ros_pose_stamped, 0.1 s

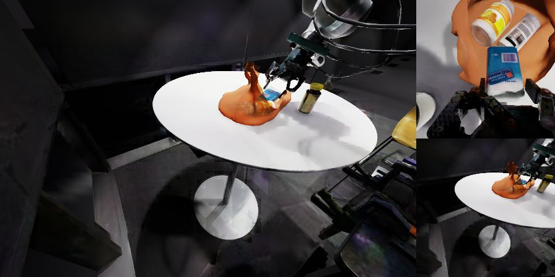R 628 -15 50, 6 58 -81, 92 28 26, 68. Camera 288 515 259, 65 -44 -62, -53 -85 4
pose: {position: {x: 0.6278, y: -0.0152, z: 0.0503}, orientation: {x: -0.535, y: -0.788, z: -0.267, w: 0.146}}
gripper: {position: 0.0679}

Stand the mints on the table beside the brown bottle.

pose: {position: {x: 0.6276, y: -0.0150, z: 0.0505}, orientation: {x: -0.536, y: -0.787, z: -0.267, w: 0.147}}
gripper: {position: 0.0647}
